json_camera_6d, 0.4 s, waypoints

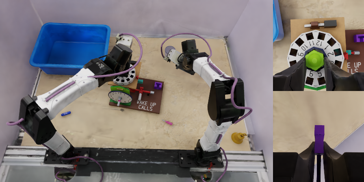R 292 -115 1039, 14 -3 99, 44 -89 -9, 12. L -63 -104 886, 15 -35 92, 98 20 -8, 30. Camera 963, 2 -47 -88
{"right": {"position": [0.292, -0.115, 1.039], "rotation": [-0.886, -0.450, 0.113, 0.443, -0.893, -0.086], "gripper": 0.012}, "left": {"position": [-0.063, -0.104, 0.886], "rotation": [0.160, -0.913, -0.376, 0.975, 0.205, -0.081], "gripper": 0.030}}

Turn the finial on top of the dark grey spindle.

{"right": {"position": [0.249, -0.130, 0.985], "rotation": [-0.581, -0.785, -0.216, 0.802, -0.507, -0.316], "gripper": 0.000}, "left": {"position": [-0.058, -0.095, 0.886], "rotation": [0.497, -0.734, -0.462, 0.674, 0.662, -0.328], "gripper": 0.016}}
